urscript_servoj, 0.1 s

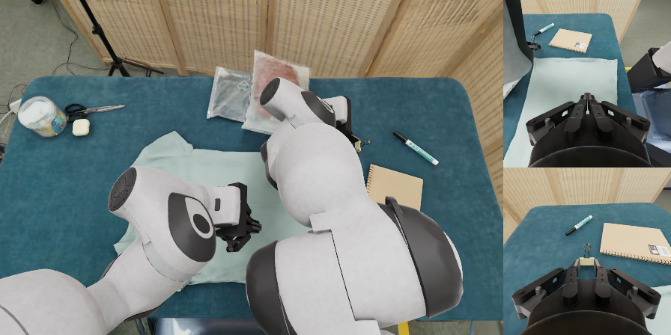R joints 30 51 -24 -92 -34 122 82, 650 -289 44, -3 -75 -66, -100 3 1, 29. L joints -24 -1 -5 -150 -72 148 77, 383 -28 146, 3 -58 -81, -100 -5 0, 1. Camera 246 -31 853, 36 2 -93, 7 -100 0
servoj([0.5235, 0.8914, -0.4140, -1.6131, -0.5936, 2.1311, 1.4273]) # right
rq_move(167) # right
servoj([-0.4223, -0.0224, -0.0832, -2.6119, -1.2609, 2.5918, 1.3391]) # left
rq_move(251) # left

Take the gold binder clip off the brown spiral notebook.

servoj([0.5473, 0.9855, -0.4341, -1.5240, -0.6146, 2.0733, 1.4633]) # right
rq_move(255) # right
rq_move(255) # left
